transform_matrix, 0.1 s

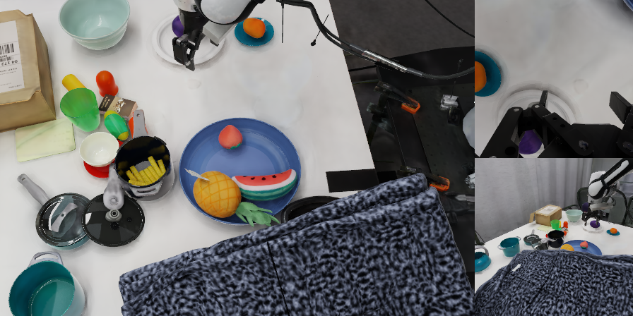R 629 -191 94, -2 1 -100, 64 76 -1, 83. Camera 606 569 943, -3 -50 -86, -100 8 -1
matrix: -0.764 0.644 -0.023 0.629 0.644 0.765 0.010 -0.191 0.024 -0.007 -1.000 0.094; gripper: 0.083

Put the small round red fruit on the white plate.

matrix: -0.666 0.746 -0.005 0.607 0.746 0.666 0.003 -0.144 0.005 -0.002 -1.000 0.103; gripper: 0.070
